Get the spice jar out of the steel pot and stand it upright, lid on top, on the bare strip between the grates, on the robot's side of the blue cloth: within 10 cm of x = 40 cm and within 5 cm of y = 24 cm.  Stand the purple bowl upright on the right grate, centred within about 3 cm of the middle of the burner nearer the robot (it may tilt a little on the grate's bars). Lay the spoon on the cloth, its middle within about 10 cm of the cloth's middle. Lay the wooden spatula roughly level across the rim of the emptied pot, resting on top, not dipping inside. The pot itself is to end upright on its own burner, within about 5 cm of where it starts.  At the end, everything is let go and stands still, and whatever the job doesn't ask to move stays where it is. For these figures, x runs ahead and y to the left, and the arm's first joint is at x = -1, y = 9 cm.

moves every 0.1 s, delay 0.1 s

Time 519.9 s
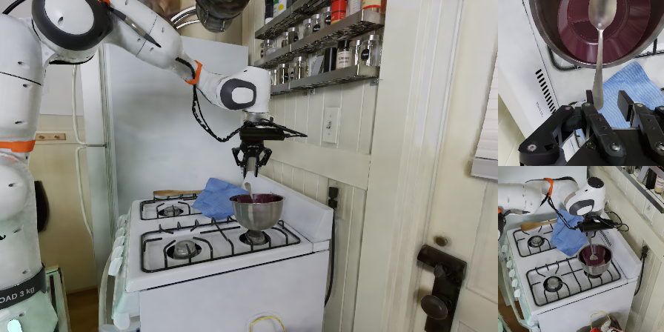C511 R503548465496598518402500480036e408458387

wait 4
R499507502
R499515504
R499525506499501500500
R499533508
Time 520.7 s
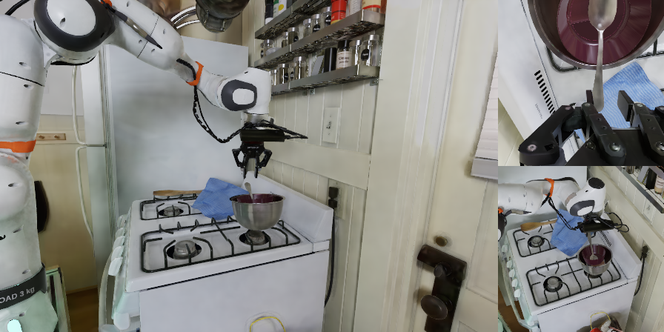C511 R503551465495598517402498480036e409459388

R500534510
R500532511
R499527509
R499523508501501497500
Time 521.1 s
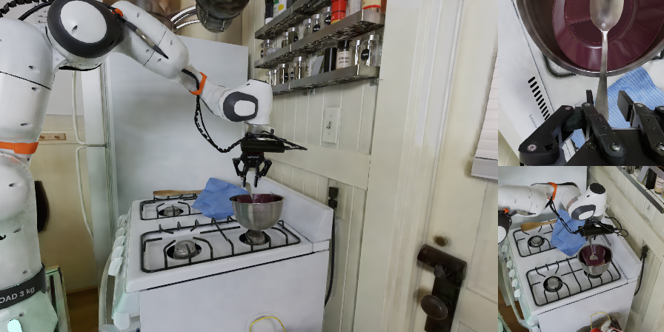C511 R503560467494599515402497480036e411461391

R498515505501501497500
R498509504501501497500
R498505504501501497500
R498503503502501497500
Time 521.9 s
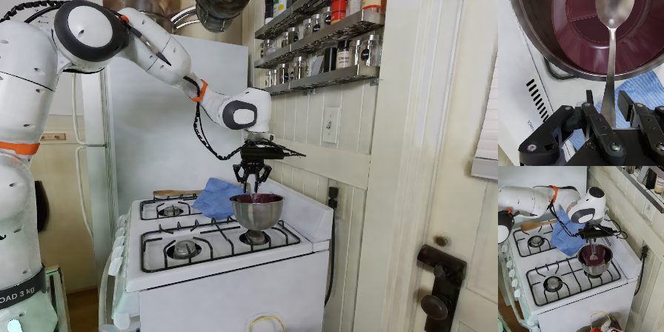C511 R503564469496599516402499480036e412462392

R497498499
R498497498
R498496497
R499497498
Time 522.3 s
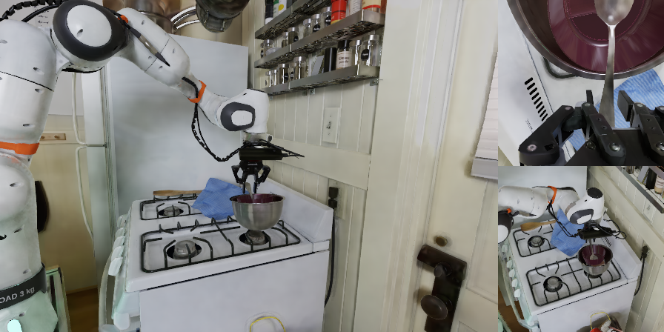C511 R503564469496599517402500481036e411462392

R500499498
hold
R501502499
R501502499
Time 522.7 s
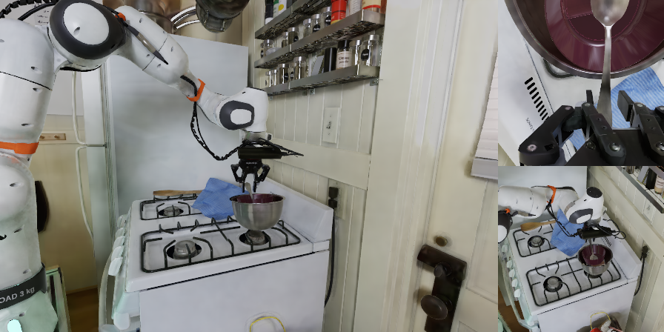C511 R502563469497599517402500481036e411461391

hold
hold
hold
hold
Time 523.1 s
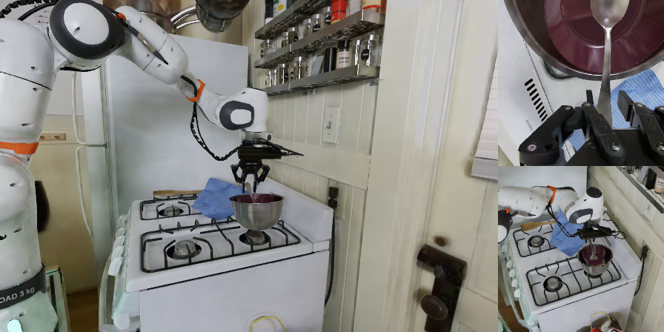C511 R502563468497599516402500481036e411461391

R501500501500499500464
R501500501500499500464
R501500501500500500467
R501500501500500500477
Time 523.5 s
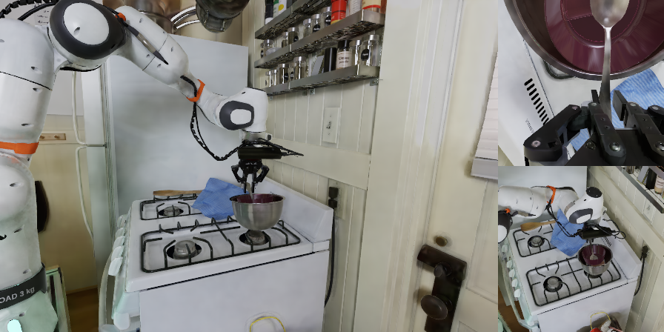C511 R502563468497599516402500481018e411461392

R501500501500500500483
R501500500500500500483
R501500500500500500483
R501500500
R501500500
R501500501
R501500501
R501491501
R501481501
R500467503
R496455504
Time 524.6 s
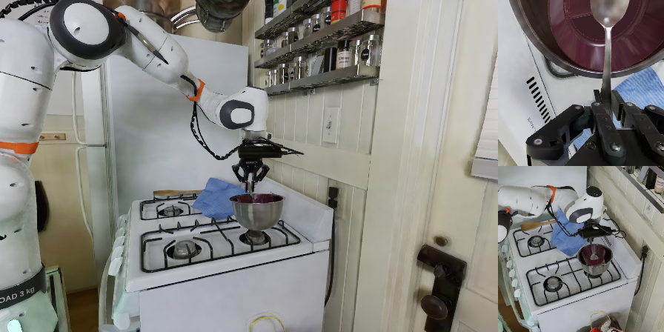C511 R504560470498599517402501481017e410461391

R485456514
R476461525498500502490
R462475543497499502490
R453487557496499501490
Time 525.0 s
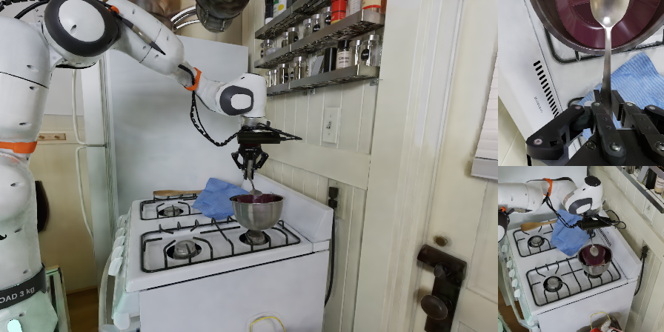C511 R499550476498599517402502481017e408460392

R448495567495499501490
R447498572494499501490
R451502572494500501490
R455505571494500501490
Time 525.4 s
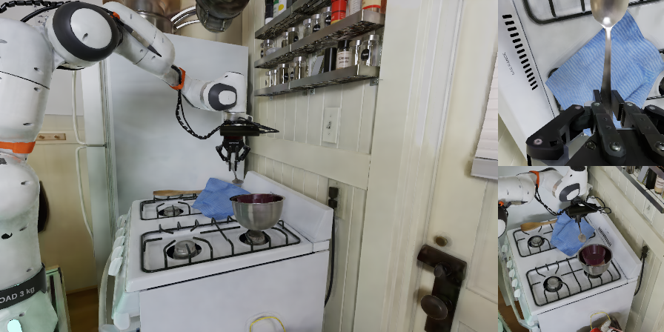C511 R482548497499599514402502479017e406462397

R465515560495500501490
R474524549495501501490
R487537531496501501490
R495547517497501501490
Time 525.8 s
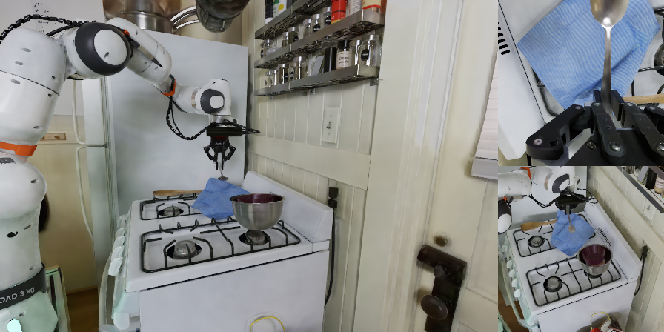C511 R470554513499599510402501479017e406467406

R502548509
R505546505
R503537502
R501530500
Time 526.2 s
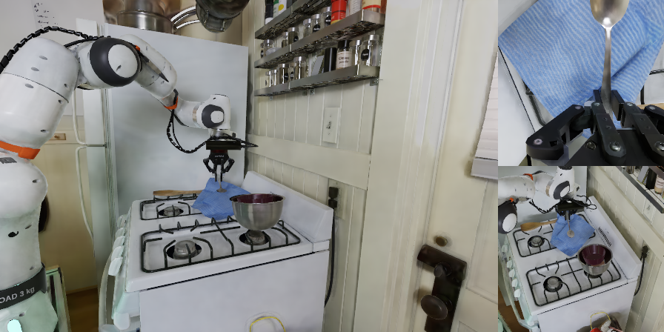C511 R470568515498600508402500479017e408471411

R500517499
R499507499
R499501499
R498499499
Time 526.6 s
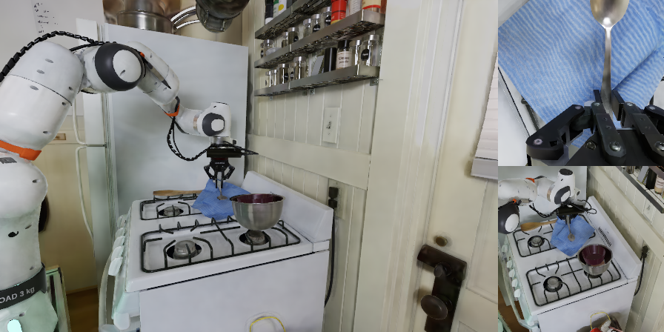C511 R470573515498600508402500479017e409473413

R498499498
R498499498
R498500498
R498500498
R498499497
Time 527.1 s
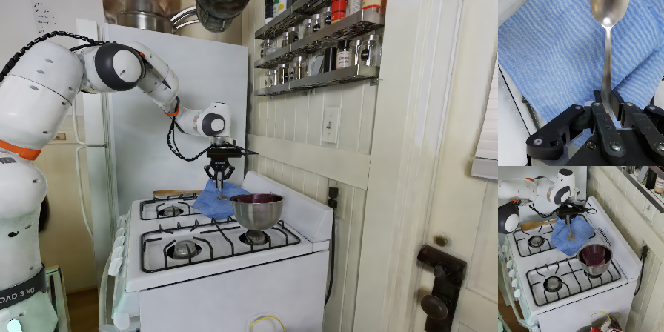C511 R470573515498600508402500479017e409473413

R498499498
R498498498
R499498498
R499498499
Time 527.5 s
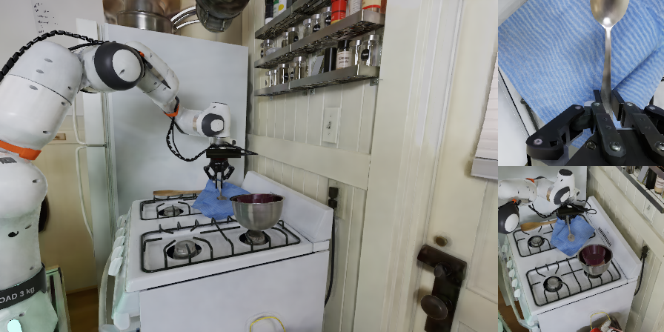C511 R470573515498600509402500479017e409472412

hold
hold
hold
hold
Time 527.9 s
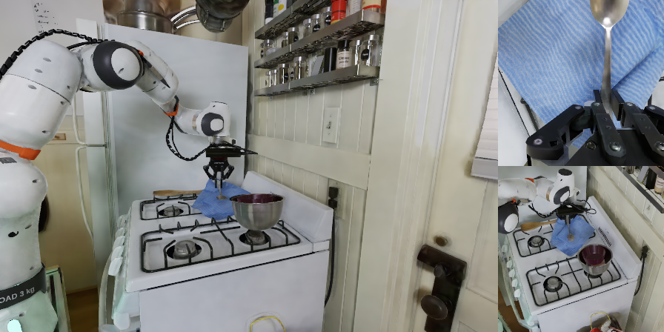C511 R470572515498600509402500479017e409472412

R501501500500500501519
R501500501500500500519
R500500501500500500519
R500499501500500500510
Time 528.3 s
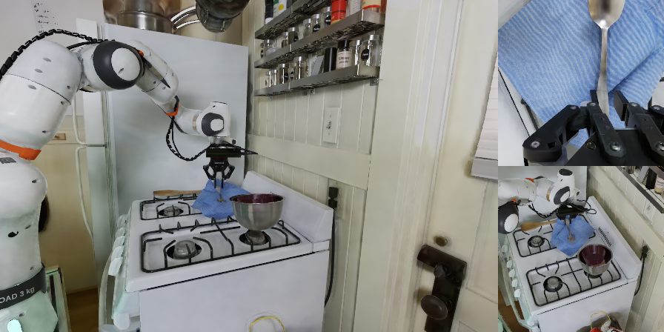C511 R470572515498600509402500480035e409472412

R500490501
R500481501
R501463500
R500449499
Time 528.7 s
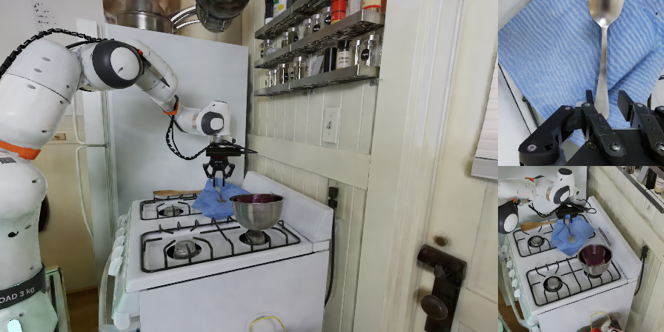C511 R470569515499599510402501479036e408471410

R504445489498504502500
R507447481498508502500
R516460465497515502500
R523472451497521502500
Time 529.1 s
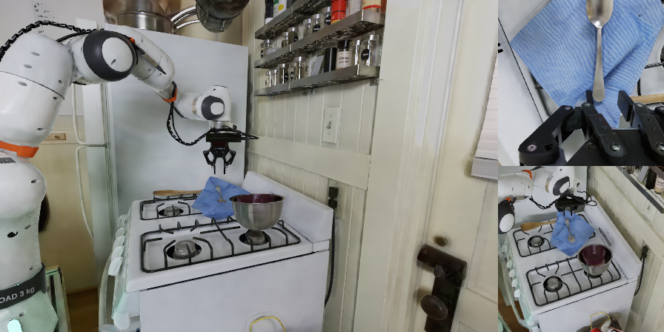C511 R473552511499599511401501488036e407466405

R528483439496526503500
R528491430496529503500
R527494426497530503500
R525494425497530503500
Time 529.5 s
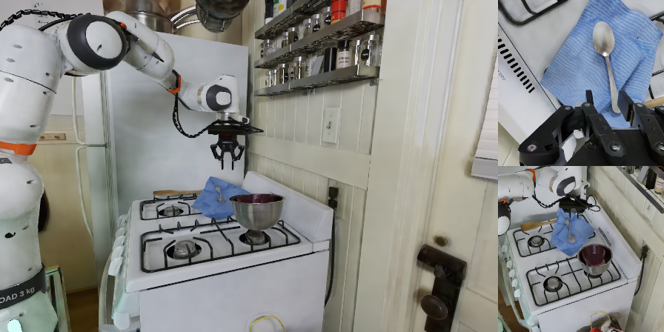C511 R483549495501600509401499513036e406462398

R524494426498531503500
R524494428499531503500
R525496429499531502500
R525497431499531502500
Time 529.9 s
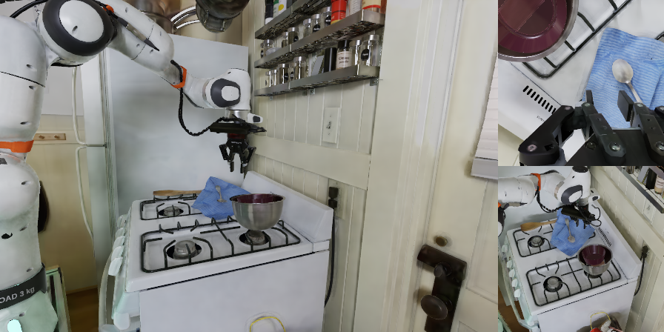C511 R493547474501600508410497542036e405458390

R526499432499531502500
R528500433499531501500
R529502433499531501500
R530502434499531501500
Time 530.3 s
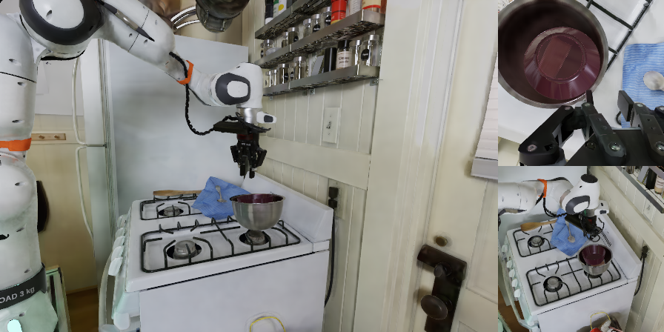C511 R504547451500600507430495571036e404456383

R528503440499528500500
R525502446499526500500
R519501460499520500500
R514500471498515500500
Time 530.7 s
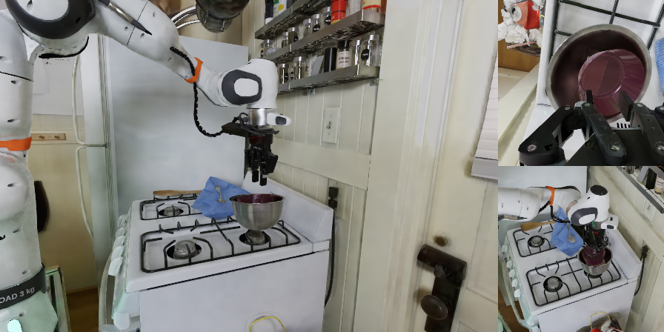C511 R511548436501600506448495585036e405456380

R508499485499509499500
R504499493499505499500
R502499497
R502499498
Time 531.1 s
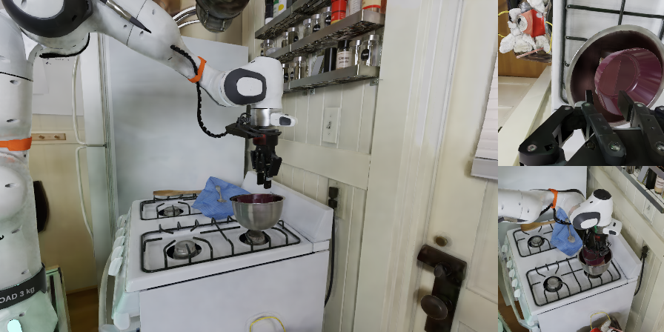C511 R513549433501600506454495589036e405456379

R502499498
R502499498
R501499499
hold
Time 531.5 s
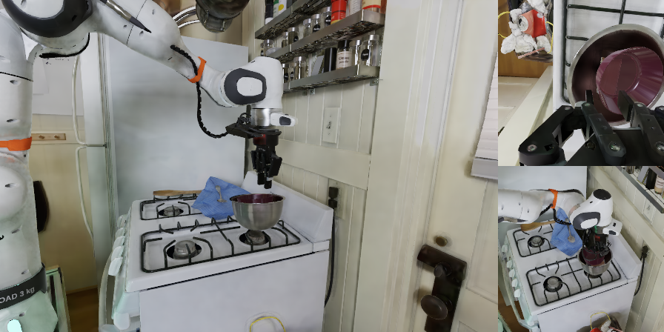C511 R513548432502600506455496589036e405456379

hold
hold
hold
hold
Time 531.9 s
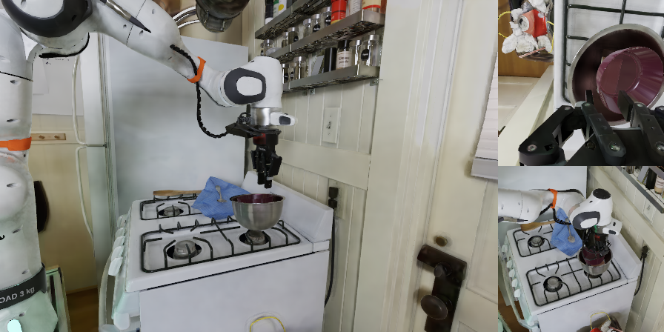C511 R513548433502600505455496589036e405456379

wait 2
R500508499
R500515499499500501500
R500524499
R502530499
R504533501
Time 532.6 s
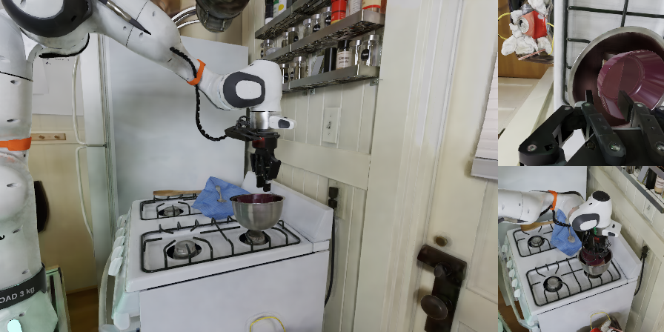C511 R512552432502600505455496589036e406456380

R504533502
R505529503
R504526504
R504517505
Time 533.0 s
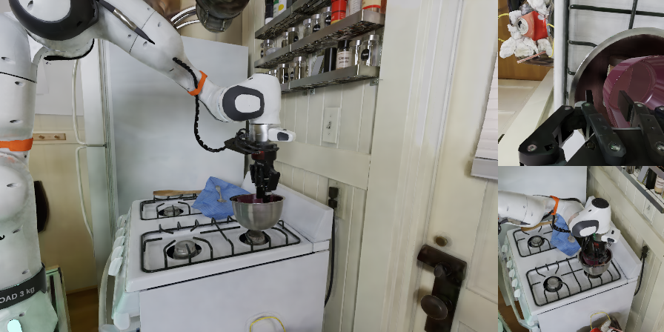C511 R513561431502600503456498590036e407457381

R504511505
R504506505
R503504505
R503504505
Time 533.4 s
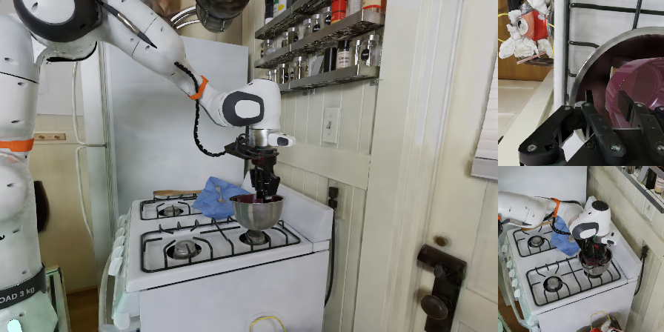C511 R513563431502600503456498590036e408457382

R503504505
R503504505
R503503504
R503502503
R504500502
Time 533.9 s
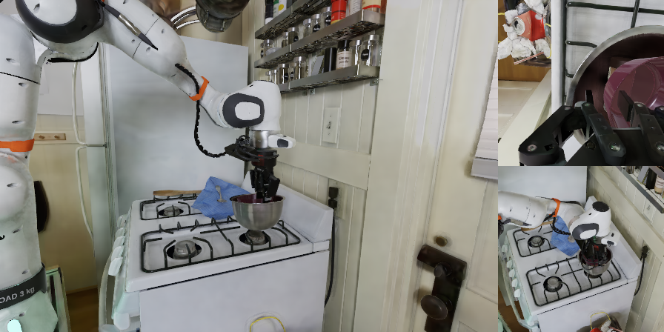C511 R513564432501600504456497590036e408457383

R504498501
R503498500
R501498499
hold
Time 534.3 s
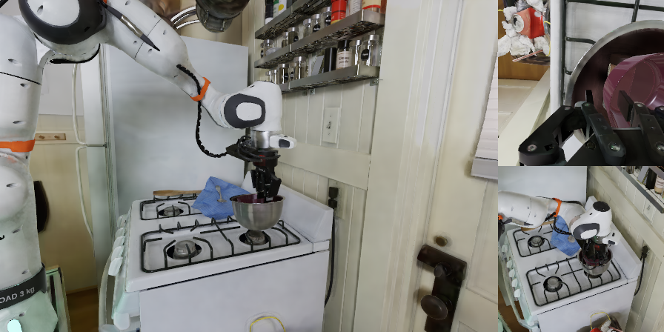C511 R514563433502600505455497589036e409458383

hold
R498500499
R498500499
R498500499
R498500499
R498500499
R498500499
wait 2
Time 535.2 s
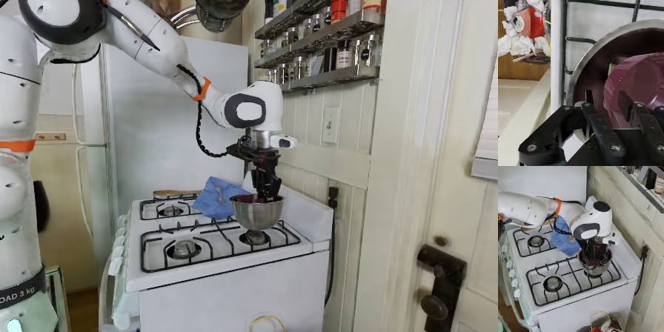C511 R514564432501600504455497589036e409458383

hold
hold
hold
R500499500499500501464
R500499500499500501464
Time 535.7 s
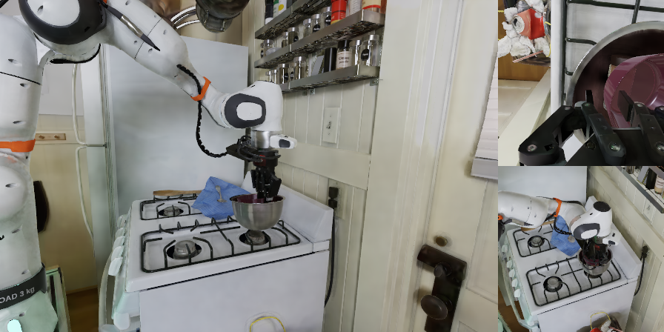C511 R513563432500600504455497589028e409458383

R501499500500500500467
R502500500500500500477
R501501500500500500487
hold
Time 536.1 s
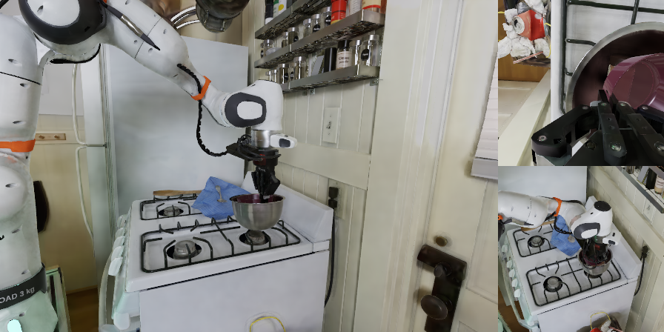C511 R514563433500600504455496589004e409458383

R500503499
R500502500
R500502500
R500502500
R500502500
hold
R500492500
R500482500
R500462500
R500443500
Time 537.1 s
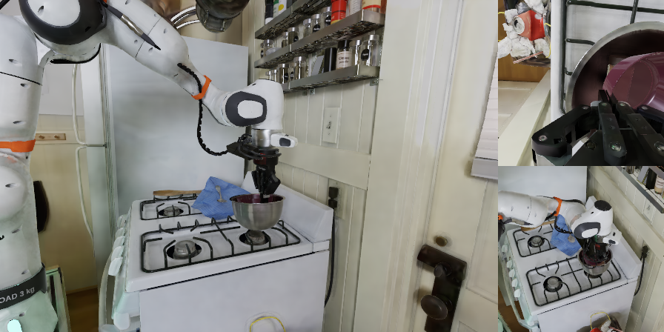C511 R514561433500600504455496589003e409458383

R494435497
R488435493
R471450485502501500497
R458465479503502501497
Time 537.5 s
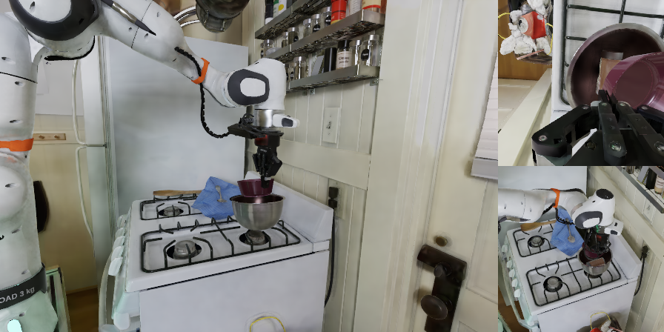C511 R513546433499600505454495589003e405456379

R438481472504502502497
R421492465505502503497
R407497461507502503497
R400498459508502503497
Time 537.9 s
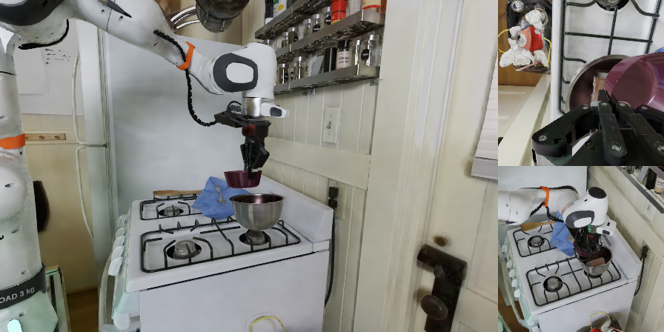C511 R495542424493599510455488588003e392452366

R399502460508502502497
R401507461508502501497
R415521468507502500497
R429533474506502499497
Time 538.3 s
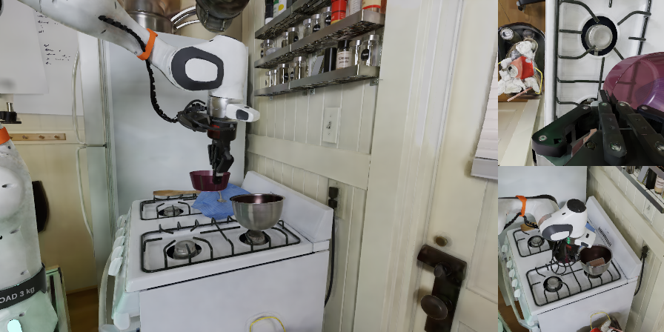C511 R473544414488598516455480587003e378451353

R452551483504502498497
R471566490503502497497
R485569495502502496497
R492567497501501497497
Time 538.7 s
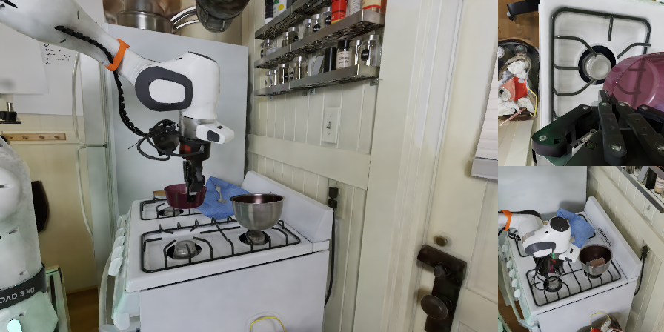C511 R462559410487597519457477587003e370453346

R497552499501500497497
R499539501502500498497
R501527504503500498497
R501521505503500498497
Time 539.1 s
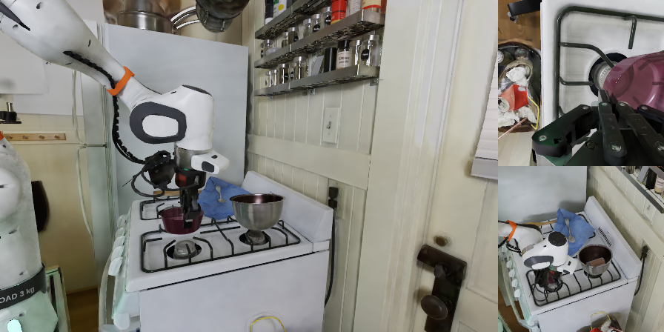C511 R461573408488598518457479588003e374452349

R500514506503500498497
R499508506503500498497
R499504506503500498497
R498504505502501498497
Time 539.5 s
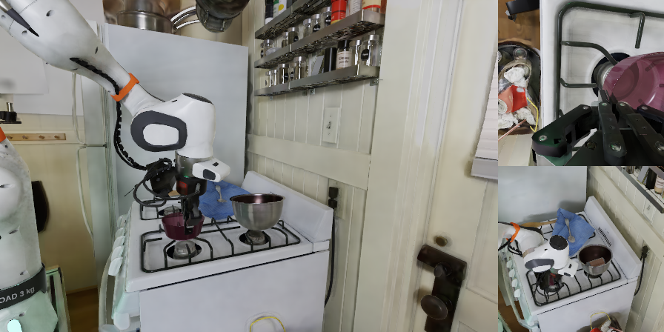C511 R461576408488598518457478587003e376452351

R498504505502501498497
R498504505502501498497
R498504504502501498497
R497503502
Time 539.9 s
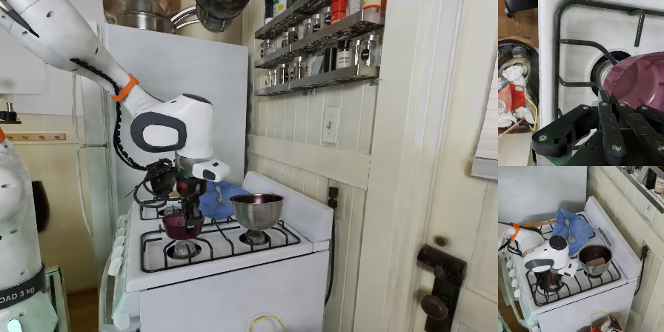C511 R462576409489597519456478587003e376452350

R497503500
R497502500
R497502500
R497502501
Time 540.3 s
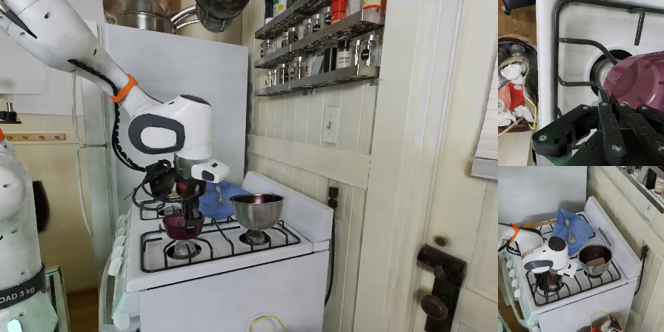C511 R462576409490597520457477587003e376452350

R497502501
R497502501
R497502501
R497502501
R497502501
R497502500
R497502500500500500540
R497501500500500500540
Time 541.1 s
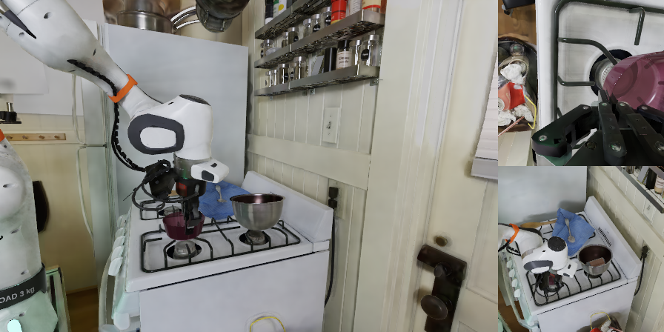C511 R461577409490597520457477587011e376452350

R497500500500500500540
R500497500500500500540
R504486499500500500532
R505478497500500500523
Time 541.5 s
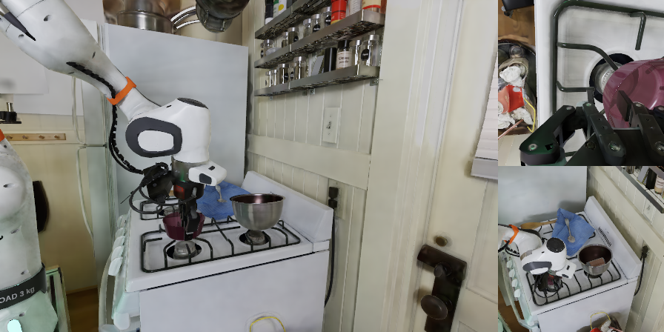C511 R461577409490597521457477587047e375452349

R507462494500500500514
R507449491499500500505
R513442494498501497500
R519441499497502495500
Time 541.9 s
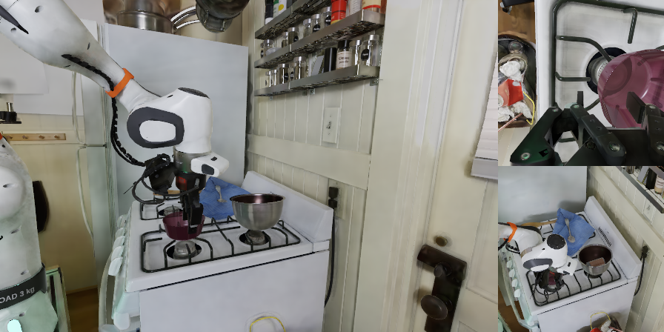C511 R463568410492597522456476587057e373453347

R529447512496503490500
R538454523495504487500
R547463532494505484500
R556470538493506481500
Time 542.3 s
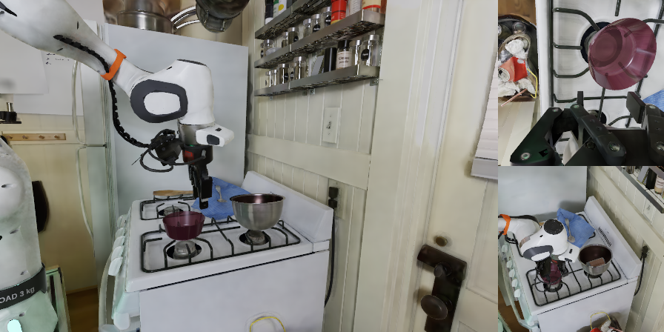C511 R473552418508597523456483588057e370453347

R564482541493507480500
R569491543493507480500
R572501542493507481500
R575507541493507481500
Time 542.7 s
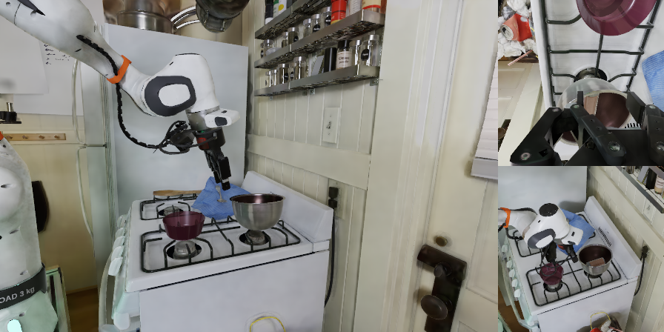C511 R487548430528594520458493591057e375451355

R570511537494506483500
R565512534495505485500
R552510526496504489500
R542507520497504492500
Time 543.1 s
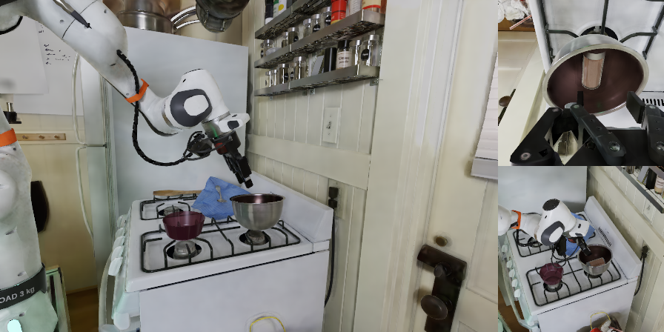C511 R503551441544589515462503592057e386451366

R530503511497503495500
R521499506498502497500
R514498502498502498500
R511497500
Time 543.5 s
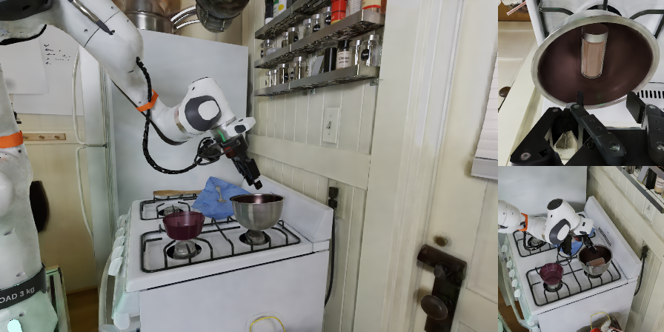C511 R508552444547587514463505593057e392451371

R509498499
R509499499
R508500499
R505501499
